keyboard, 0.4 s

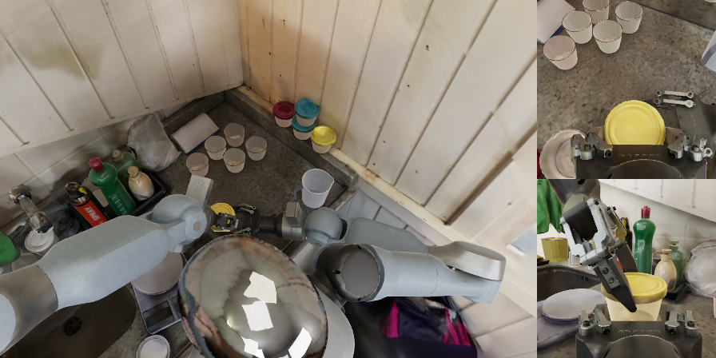R -141 889 446, -97 20 15, 16 0 99, 67. L -129 860 445, 14 88 46, 96 0 -28, 81. Camera 1200, 0 83 55, 100 0 0

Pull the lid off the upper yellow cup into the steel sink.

R> d1 x41 L> r24 w2 x41
